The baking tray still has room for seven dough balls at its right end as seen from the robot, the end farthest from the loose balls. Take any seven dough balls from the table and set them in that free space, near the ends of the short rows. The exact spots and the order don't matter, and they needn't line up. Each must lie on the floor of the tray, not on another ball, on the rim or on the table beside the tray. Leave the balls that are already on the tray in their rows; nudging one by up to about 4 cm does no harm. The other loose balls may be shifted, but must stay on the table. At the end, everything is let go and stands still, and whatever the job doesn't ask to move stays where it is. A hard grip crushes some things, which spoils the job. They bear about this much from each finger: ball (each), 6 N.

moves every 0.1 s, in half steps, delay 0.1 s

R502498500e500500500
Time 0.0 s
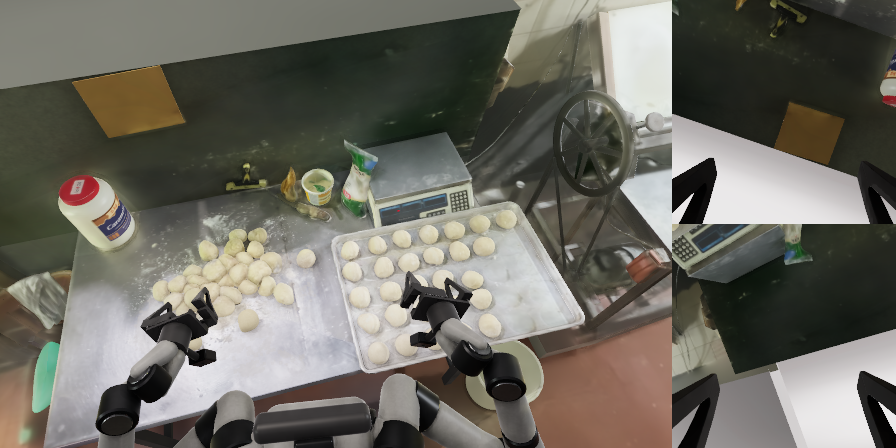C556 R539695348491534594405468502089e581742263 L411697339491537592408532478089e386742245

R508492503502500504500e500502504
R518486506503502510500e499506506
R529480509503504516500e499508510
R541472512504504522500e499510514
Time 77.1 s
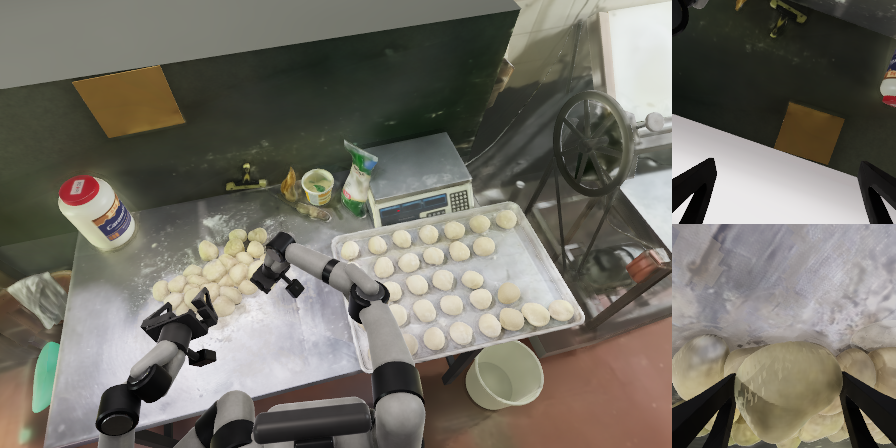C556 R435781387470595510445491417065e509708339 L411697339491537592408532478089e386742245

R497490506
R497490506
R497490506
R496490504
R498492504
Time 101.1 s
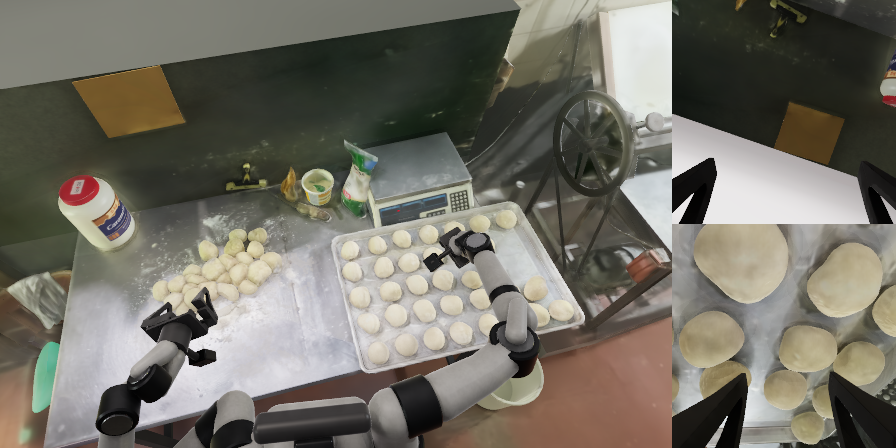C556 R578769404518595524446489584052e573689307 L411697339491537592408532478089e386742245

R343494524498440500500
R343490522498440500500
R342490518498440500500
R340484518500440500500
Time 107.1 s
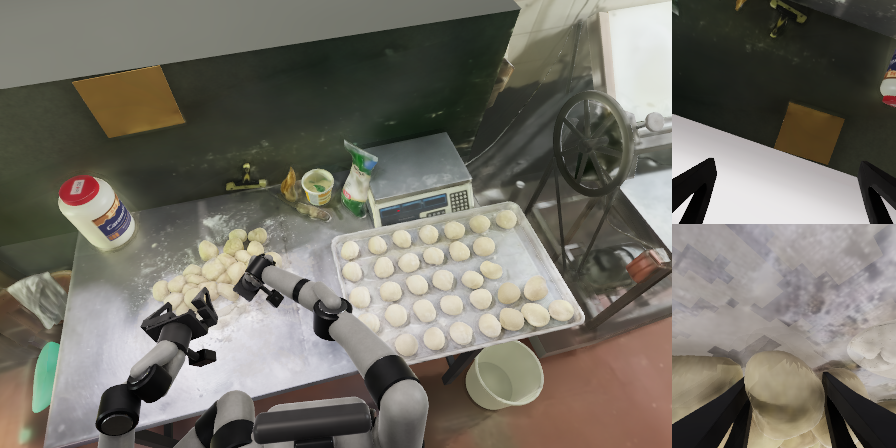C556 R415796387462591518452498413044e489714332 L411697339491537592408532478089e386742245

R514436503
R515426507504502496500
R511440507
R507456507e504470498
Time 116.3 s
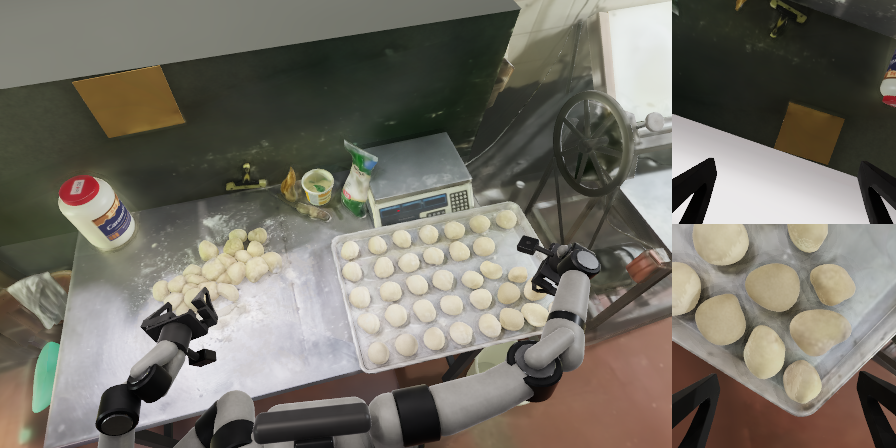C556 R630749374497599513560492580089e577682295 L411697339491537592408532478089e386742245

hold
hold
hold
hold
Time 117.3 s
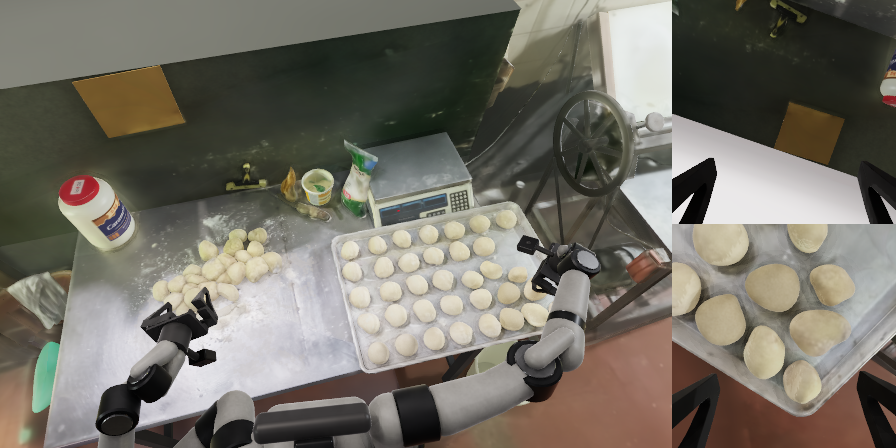C556 R630749374497599513560492580089e577682295 L411697339491537592408532478089e386742245

done
